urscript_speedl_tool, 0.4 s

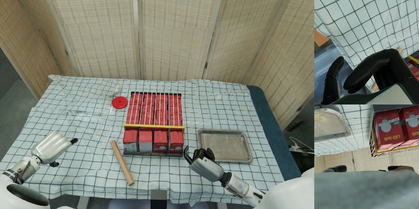R 179 664 351, -4 41 91, -98 -17 4, 78, tips -15 79 133, -25 147 140, -30 84 91, -39 83 66, -55 82 58. L -341 659 329, 7 98 21, 50 -22 84, 88, tips 2 72 139, 14 150 148, 20 81 84, 34 84 73, 49 86 63. Camera 827, 1 75 66, 100 -2 0

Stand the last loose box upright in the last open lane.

halt
